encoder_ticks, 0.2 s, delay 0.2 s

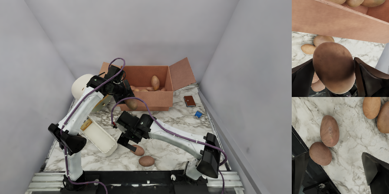R joints 60 93 84 -59 1 -5, 179 -10 175, 19 33 -92, 90 -44 3, 92. L joints -32 118 133 -71 3 -53, 391 23 271, 46 -32 -83, 22 -86 46, 65. Camera -59 -59 851, 62 -3 -78, -5 -100 0
2731,3104,3001,1381,2056,1987,92,1681,3387,3561,1239,2077,1447,65

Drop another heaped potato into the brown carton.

2756,3176,2982,1367,2075,2004,92,1679,3388,3562,1257,2078,1450,23
